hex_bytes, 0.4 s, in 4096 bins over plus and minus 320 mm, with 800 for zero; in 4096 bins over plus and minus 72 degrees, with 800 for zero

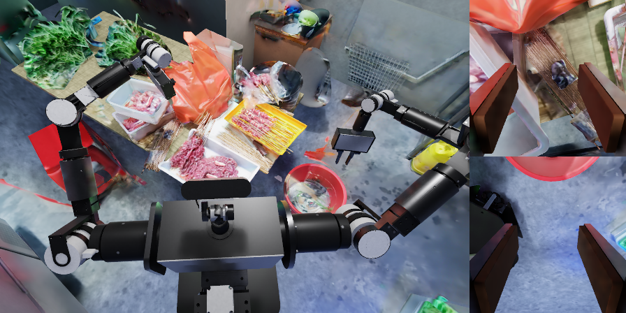R 474 956 542, -4 97 -26, 99 0 -13, 36. L -295 811 778, 2 99 11, 60 8 -80, 36. Camera 1048, 0 86 51, 100 0 0

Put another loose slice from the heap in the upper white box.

80080080080080080082D947E50A747E779ED0A823
